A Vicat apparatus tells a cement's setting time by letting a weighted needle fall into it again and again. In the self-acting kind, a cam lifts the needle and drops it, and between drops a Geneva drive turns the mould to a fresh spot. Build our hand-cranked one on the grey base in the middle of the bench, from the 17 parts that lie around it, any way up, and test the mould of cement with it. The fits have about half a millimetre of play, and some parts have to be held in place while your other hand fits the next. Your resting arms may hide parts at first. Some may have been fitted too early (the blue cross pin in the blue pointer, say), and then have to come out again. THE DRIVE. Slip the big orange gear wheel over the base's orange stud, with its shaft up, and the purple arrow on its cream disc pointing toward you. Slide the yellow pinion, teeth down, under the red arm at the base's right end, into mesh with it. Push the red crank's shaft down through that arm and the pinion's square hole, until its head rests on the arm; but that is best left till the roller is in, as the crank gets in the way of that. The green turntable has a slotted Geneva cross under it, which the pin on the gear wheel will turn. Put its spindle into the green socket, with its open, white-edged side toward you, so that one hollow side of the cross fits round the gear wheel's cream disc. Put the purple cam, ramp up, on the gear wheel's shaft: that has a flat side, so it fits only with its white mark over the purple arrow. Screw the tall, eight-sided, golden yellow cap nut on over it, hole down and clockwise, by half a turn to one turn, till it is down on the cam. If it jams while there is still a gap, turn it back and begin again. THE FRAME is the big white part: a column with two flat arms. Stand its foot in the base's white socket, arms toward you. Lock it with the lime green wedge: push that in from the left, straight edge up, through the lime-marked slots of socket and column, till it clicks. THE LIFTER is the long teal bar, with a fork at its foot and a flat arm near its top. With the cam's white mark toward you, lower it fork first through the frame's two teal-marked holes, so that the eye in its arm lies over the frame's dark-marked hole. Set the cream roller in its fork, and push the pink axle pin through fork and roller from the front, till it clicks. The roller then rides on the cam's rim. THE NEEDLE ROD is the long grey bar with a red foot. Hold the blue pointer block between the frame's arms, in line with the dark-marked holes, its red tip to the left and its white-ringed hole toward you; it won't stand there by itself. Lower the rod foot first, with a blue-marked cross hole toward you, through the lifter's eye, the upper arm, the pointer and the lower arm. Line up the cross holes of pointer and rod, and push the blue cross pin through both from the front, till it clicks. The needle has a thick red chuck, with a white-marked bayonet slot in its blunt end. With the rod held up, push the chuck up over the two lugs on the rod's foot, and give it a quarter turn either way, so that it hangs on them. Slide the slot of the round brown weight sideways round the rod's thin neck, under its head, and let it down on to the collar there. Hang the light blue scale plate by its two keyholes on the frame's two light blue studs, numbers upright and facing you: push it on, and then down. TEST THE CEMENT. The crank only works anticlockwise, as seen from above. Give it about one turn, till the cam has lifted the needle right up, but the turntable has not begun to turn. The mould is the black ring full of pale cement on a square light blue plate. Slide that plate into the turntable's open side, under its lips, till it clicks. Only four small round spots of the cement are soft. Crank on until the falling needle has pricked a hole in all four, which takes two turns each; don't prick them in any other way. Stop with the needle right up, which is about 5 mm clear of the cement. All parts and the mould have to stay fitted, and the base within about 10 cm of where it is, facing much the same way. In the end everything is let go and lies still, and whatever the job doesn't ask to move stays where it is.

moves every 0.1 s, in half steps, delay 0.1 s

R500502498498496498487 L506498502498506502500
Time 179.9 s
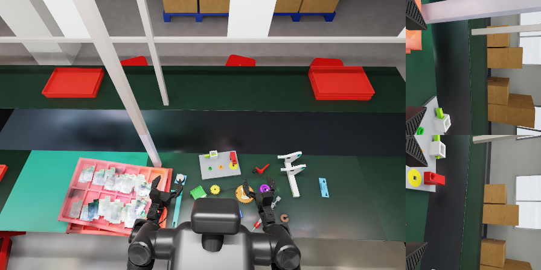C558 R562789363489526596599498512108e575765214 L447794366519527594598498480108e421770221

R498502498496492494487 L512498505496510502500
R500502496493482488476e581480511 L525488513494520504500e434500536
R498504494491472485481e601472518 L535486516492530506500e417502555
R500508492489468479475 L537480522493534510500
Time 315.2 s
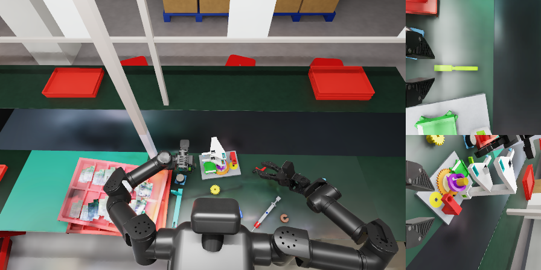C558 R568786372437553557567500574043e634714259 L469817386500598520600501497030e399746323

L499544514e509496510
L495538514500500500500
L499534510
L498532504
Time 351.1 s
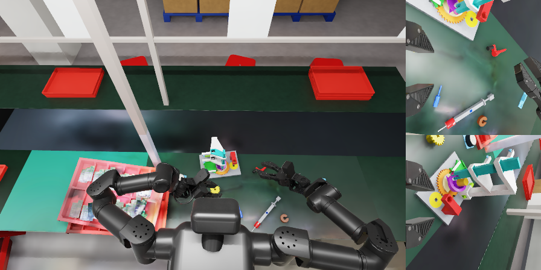C558 R568786372437553557567500574043e634714259 L511789339562576518542488410050e388736318

L517536455489492525500
L518530461493496520500
L516532463491494521500
L515538457489492525500
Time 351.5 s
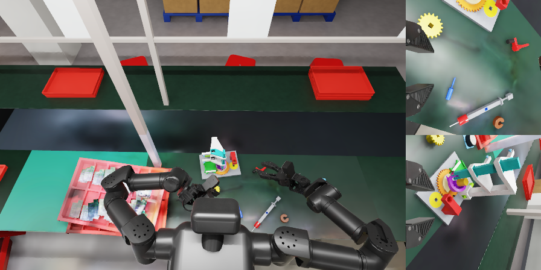C558 R568786372437553557567500574043e634714259 L514795331551585515546488412050e397740325

L516532461491496519500
L514532463491494521500
L515540455490492527500
L514532461491496521500
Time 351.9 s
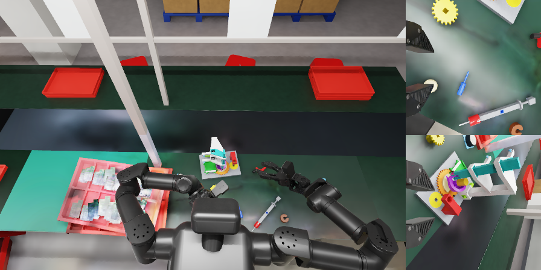C558 R568786372437553557567500574043e634714259 L516801323536593512553490416050e410743332

L508530469493494518500
L508532471493492520500
L510532467491496519500e558474527
L507522480495496512500e542458528
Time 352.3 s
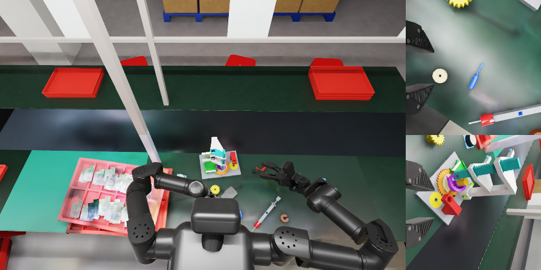C558 R568786372437553557567500574043e634714259 L519808313519598505558492419050e424745336

L500520496499496514500
L500522492497498512500
L502520494497498510500e531472514
L500516494497496510500e531464516
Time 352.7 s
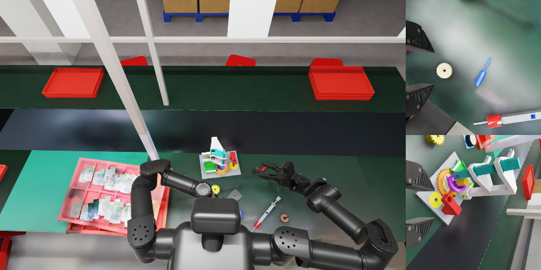C558 R568786372437553557567500574043e634714259 L520812310512599502560495420050e430741340

L498512502501496510500
L500514498498498508500
L502514496498498508500
L500514496498498508500e527474508
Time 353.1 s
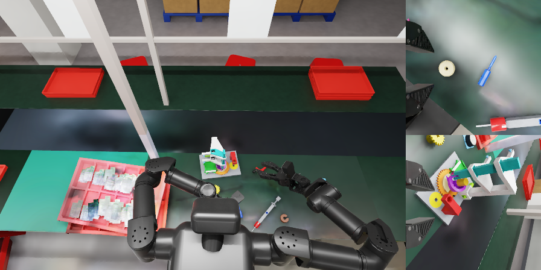C558 R568786372437553557567500574043e634714259 L520815309506600500562496422050e436737342

L500508498e517472509
L497502510
L498502504
hold
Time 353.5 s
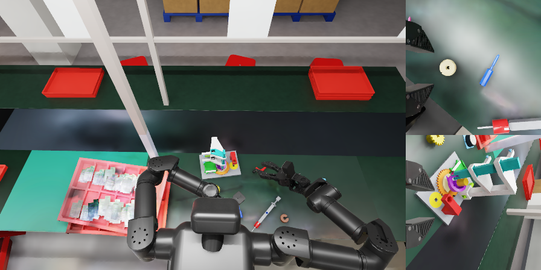C558 R568786372437553557567500574043e634714259 L520816308503600499563497422050e439734343

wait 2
L502508504
L504516504
L508532506500500504500
L510546505e530508498
L508546506502502504500
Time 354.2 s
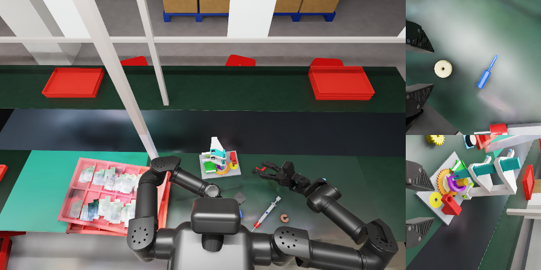C558 R568786372437553557567500574043e634714259 L521819309501600499563499422050e441735342

L502542506
L502536500
L498534498
L498520498e498522494
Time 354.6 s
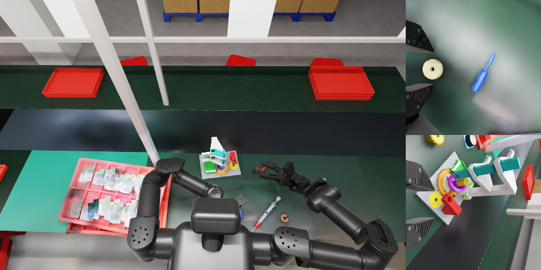C558 R568786372437553557567500574043e634714259 L523828310500600501562501422050e445737342

L498508498e496516494
L502500498498498500460
L502498502500498500460
L500498502500500500460
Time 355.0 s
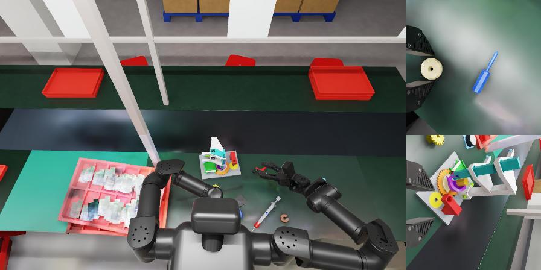C558 R568786372437553557567500574043e634714259 L523830309499600500562500422041e445740341

L500500500500500500468
L500500500500500500468
L502498500500500500468
L502494500
L500488500
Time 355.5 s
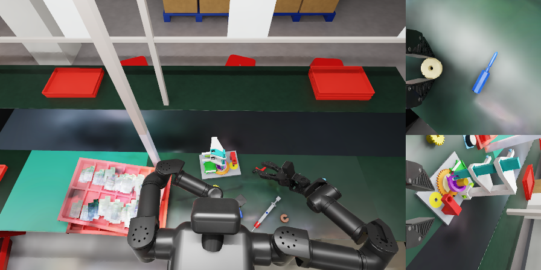C558 R568786372437553557567500574043e634714259 L523830310499600500562500422033e445739341

L500474500
L500462502
L502450502
L502446502
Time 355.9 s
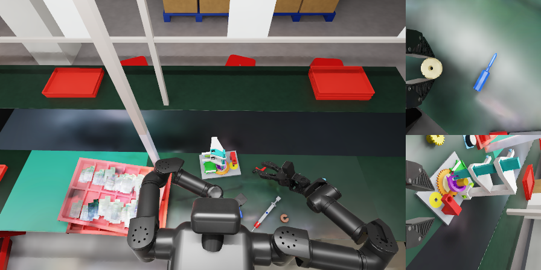C558 R568786372437553557567500574043e634714259 L522825309499600500562500422033e444737342

L502466502
L502488502
hold
hold
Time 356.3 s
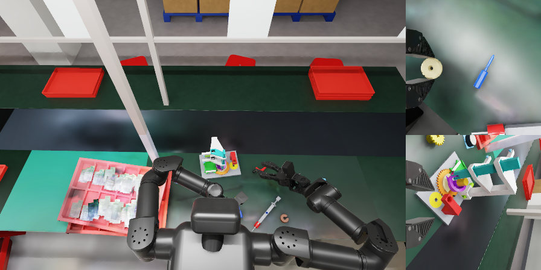C558 R568786372437553557567500574043e634714260 L523819310499600500562500422033e443734343

R494500498494498500496 L495492510504502498490
R488500497490496501500 L491486521506502496490
R472494496484492503492 L484476539512504493490
R464494494478488503494 L479468551517506491490
R470492498484490501500 L481472545514506493490e466456506
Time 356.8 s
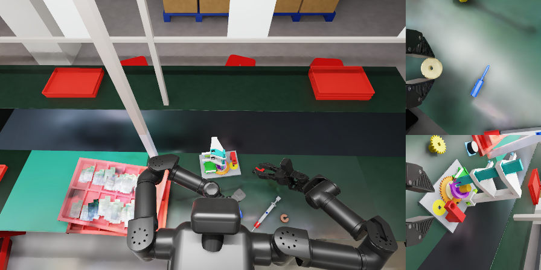C558 R564787370434558548564509576038e634714263 L520816316503600507561503421033e439731343

R472492502484492501494 L481472543514506493490e466454504
R468496496478490503494 L473468556517508491490
R466492498480490503500 L473468552515508491490
R468494498480490501494 L475466554517506491490
